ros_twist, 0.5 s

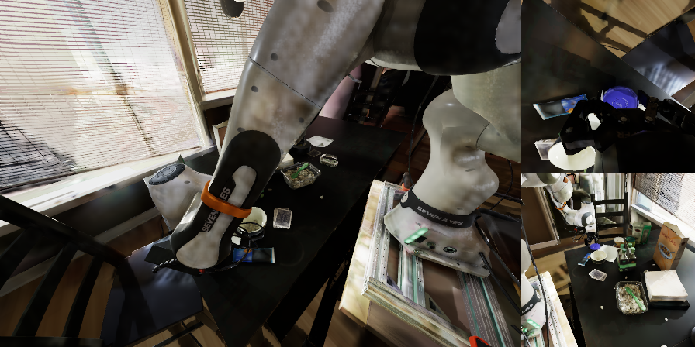R 495 423 29, 2 1 -100, 91 40 2, 82. Camera 193 497 541, 50 -63 -59, -80 -60 -4

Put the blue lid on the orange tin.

twist: {linear: {x: 0.166, y: -0.048, z: 0.116}, angular: {x: 0.00, y: -0.01, z: 0.00}}
gripper: {position: 0.060}
